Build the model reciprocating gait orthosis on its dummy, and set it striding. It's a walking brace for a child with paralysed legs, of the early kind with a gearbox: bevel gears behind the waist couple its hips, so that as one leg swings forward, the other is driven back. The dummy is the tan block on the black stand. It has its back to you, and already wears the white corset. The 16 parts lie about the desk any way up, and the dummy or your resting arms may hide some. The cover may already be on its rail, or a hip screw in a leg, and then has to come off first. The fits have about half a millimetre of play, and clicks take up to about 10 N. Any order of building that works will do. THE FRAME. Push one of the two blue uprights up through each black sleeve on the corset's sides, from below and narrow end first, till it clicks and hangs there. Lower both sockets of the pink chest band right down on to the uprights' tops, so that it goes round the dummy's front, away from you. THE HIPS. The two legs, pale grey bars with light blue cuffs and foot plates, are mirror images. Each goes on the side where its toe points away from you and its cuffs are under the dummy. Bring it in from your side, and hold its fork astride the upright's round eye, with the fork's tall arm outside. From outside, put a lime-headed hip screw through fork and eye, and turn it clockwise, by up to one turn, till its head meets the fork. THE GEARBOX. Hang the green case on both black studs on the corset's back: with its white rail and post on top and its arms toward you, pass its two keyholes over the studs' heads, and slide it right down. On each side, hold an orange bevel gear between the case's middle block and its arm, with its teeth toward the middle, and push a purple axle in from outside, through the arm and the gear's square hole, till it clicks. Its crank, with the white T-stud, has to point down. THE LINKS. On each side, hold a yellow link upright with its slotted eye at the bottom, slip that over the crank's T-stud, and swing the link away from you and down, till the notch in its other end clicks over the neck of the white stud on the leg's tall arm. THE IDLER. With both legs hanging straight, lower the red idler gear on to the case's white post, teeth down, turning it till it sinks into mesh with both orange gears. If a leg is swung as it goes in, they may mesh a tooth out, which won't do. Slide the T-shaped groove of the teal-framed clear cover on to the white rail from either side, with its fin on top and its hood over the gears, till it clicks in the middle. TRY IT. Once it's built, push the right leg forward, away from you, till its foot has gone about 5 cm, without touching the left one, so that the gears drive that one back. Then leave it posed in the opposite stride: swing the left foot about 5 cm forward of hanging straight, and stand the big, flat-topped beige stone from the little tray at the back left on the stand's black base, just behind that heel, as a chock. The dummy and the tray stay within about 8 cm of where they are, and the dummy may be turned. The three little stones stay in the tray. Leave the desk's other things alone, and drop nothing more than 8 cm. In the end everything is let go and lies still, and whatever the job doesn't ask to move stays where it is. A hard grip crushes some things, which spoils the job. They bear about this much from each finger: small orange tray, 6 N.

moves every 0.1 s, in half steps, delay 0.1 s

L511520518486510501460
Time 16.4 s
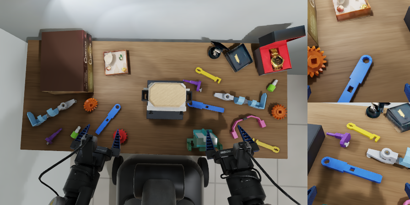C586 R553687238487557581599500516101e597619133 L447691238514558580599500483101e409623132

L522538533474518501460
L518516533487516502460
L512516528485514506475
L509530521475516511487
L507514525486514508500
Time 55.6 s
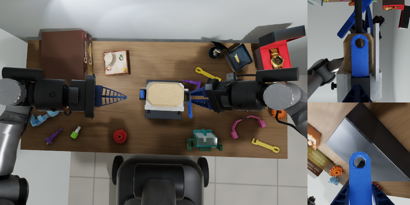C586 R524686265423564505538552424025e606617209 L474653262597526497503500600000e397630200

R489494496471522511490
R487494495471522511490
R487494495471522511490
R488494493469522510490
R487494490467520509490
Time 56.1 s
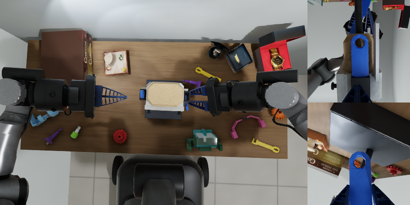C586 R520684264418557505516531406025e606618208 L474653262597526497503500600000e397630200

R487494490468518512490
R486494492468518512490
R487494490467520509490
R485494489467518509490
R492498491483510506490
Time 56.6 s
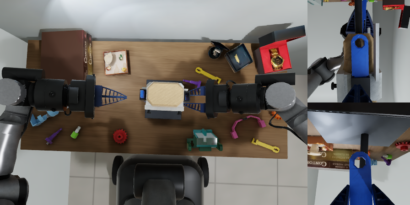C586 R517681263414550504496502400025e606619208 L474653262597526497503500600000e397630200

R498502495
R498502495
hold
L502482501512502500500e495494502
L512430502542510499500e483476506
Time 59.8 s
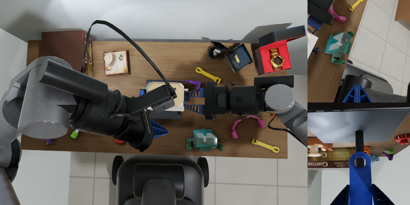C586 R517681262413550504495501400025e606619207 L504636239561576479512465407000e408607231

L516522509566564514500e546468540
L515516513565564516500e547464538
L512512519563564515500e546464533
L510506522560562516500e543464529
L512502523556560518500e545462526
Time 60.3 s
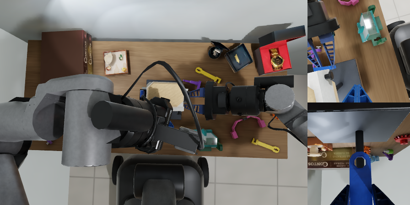C586 R517681262413550504495501400025e606619207 L506639244544590496462515409000e419599239

L514496524554556519500e546462524
L513494526548552520500e542464519
L512490523544548520500e539466516
L510488522540544518500e533468512
L510486519535538515500e527472509
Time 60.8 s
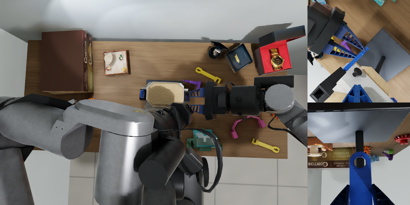C586 R517681262413550504495501400025e606619207 L510637250531593519422536449000e428591244

L509488517529530514500e526476508
L509490512523524513500e522482506
L507492508517518510500e519486504
L504494505510510506500e511492501
L502498501503504502500e504496500
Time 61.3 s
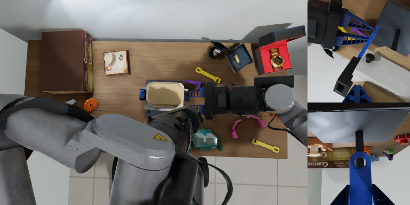C586 R517681262413550504495501400025e606619207 L511635254527591530411535472000e433586245

hold
hold
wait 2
R500496500 L502502501
R500492500 L502506501
R500492500 L502508501e494470499
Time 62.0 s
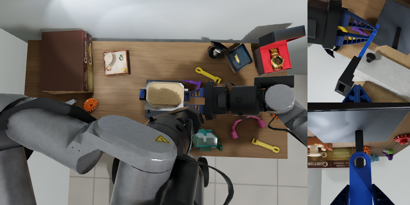C586 R517680262413550504495500400025e606618207 L512636253527591530411536473000e433585245

R500492500 L502508501e492464498
R500490500 L498506503
R500492500 L500508500
R499492502 L502508501
R499490502 L502508501e499482497
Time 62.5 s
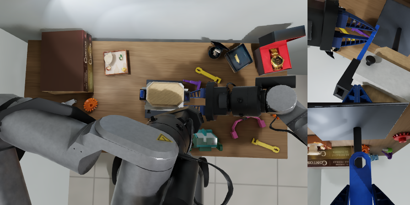C586 R517679261413550504495500400025e607617207 L512637254527591531411535473000e432582245

R501492503 L503508499e499478497
R500492504 L498506503
R500490504 L500508500
R498490503 L501506503
R498492503 L502504501
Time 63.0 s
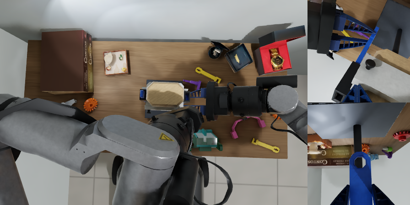C586 R517678261413550504495500400025e608616207 L512639254527591531411535473000e432580245

R499494502
R499496502
R499496502
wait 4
R500494500 L500502500
R500488500 L500506500
R498484499 L498504499
R498486499
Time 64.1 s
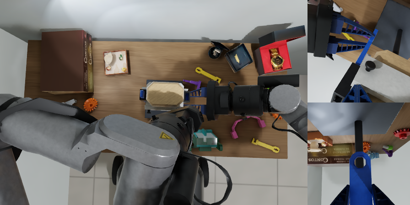C586 R517675262413550505495500400025e608615207 L513640254527591531411535473000e432580245

R500486500 Le501484498
R500486500 Le501482498
R500480500
R498472499
R497468501
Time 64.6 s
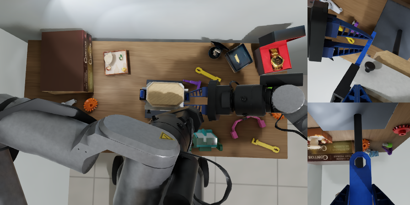C586 R517672261414550504495500400025e610613207 L513640254527591531411535473000e432579244

R499470502
R499470502
R499472502 Le503484499
R497478501 Le503482499
R496478502
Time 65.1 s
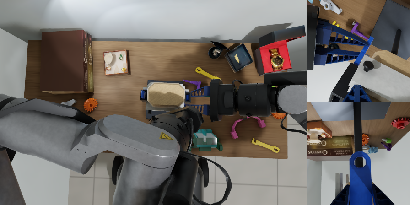C586 R517666261414550504495500400025e611609206 L512640254527591531411535473000e432577244

R496476502
R496478502
R496480502
R496480502
R496478502
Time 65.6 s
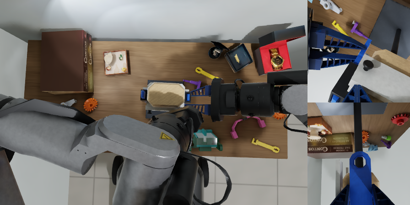C586 R517663261414550504495500400025e612607206 L512640254527591531411535473000e432576244

R496482502 Le504484498
R496484502 Le504482498
R496484502
R496482502
R496484502
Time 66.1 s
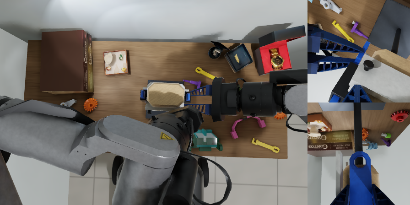C586 R517660261414550504495500400025e613605206 L512640254527591531411535473000e432575244

R496484502
R498484503
R498486503
R496486502 Le504486498
R496486502 Le504484498
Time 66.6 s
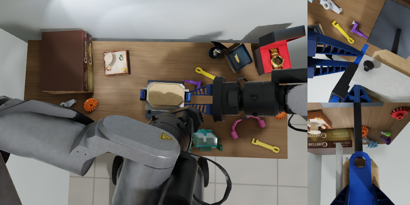C586 R517658261414550504495500400025e613604206 L513640254527591531411535473000e432574244

R498488503
R498492503
R496492502
R498496503
R498500503
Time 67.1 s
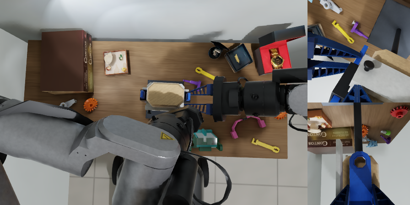C586 R517657261414550504495500400025e613604206 L512640254527591531411535473000e432573243

R498506503
R498508503
R499508502
R501508503
R501508503
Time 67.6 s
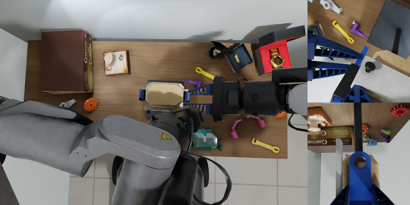C586 R517657261413549504496501400025e613604206 L512640254527591531411535473000e431572243

R501508503
R501506503
R501506503
R501508503
R501508503
R501508503
R501508503
R501508503
R501506503
R501506503
R499504502500502500514
R500502500500502500505
R512496500 L499494497
R521492503 L499488497
R522488501 L498484499
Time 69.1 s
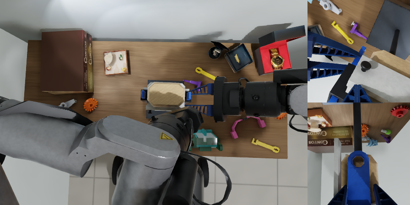C586 R518656261413549504495500400029e614603206 L512639253527592530411535472000e431572243

R523492499 L497484501
R517500498 L500488500
R516500500 L500490500e502482497
R517498498 L498490499e500482496
R521498500 L497490501
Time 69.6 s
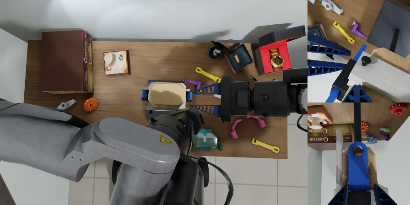C586 R522653261413549504495501400029e615601204 L512637253527591530411535472000e431569243

R518498501 L499490502
R516498500 L499490502
R516500500 L499490502
R514502499 L499492502
R513502501 L499492502
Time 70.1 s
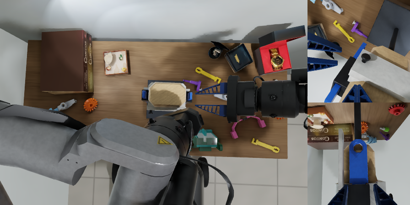C586 R525651261413549504495501400029e616599203 L512635253527592530411535472000e431568242

R513500501 L499492502
R513500501 L499492502
R513500501 L499492502
R513502501 L499492502
R513502501 L500492500
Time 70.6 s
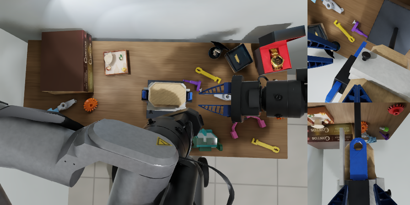C586 R527650261413549504495501400029e617598202 L511634252527592530411535472000e430567242

R512500500 L499492502e502484497
R513500501 L499492502e500484496
R513500501 L497492501
R511502501 L500494500
R507504499
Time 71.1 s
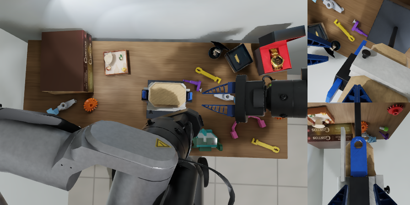C586 R529649261413549504495501400029e617597201 L511633252527592530411535472000e430565241

R505506498
R504506500
R504504500
R503504499
R503504499
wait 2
R509510500502498497500e500502500
R527536501506496490500e499504497
R555566501510494478500e501508494
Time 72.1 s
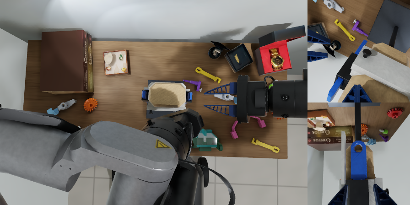C586 R532652261415552505497503400029e618597200 L511632252527591530411535472000e430565241

R582594494513490468500e501510489
R605610489516486461500e502512488
R628620481512482454500e503512486
R646620470509480452500e502514485
R656614460504480452500e504512481
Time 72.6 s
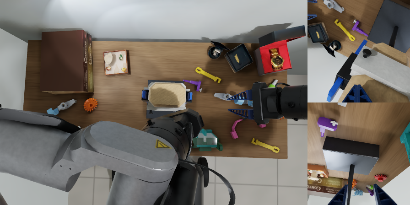C586 R563681257440580502516514402029e618600198 L511632252527591530411535472000e430565241

R658600449499480453500e503512483
R648582446497480457500e503510483
R628562449495482465500e501510487
R598542457492488473500e500508491
R556522474494494485500e500506496
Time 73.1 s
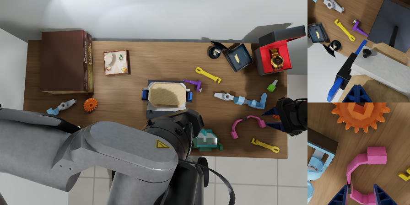C586 R599701244474596492536501407029e619602194 L511632252527591530411535472000e430565241

R518508492e499504497
hold
hold
hold
hold
R496508500500500500515
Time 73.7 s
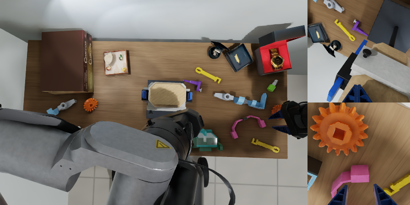C586 R602702243476597490537500407029e619603194 L511632252527591530411535472000e430565241

R494514499500500500515
R495516497500500500508
R498516496
R498516496
R497514498
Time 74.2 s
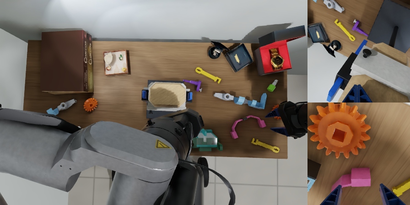C586 R601705243476597491537500407043e618605194 L511632252527591530411535472000e430565241

R497512498
R497510498
R497510498
R497510498
R497512498
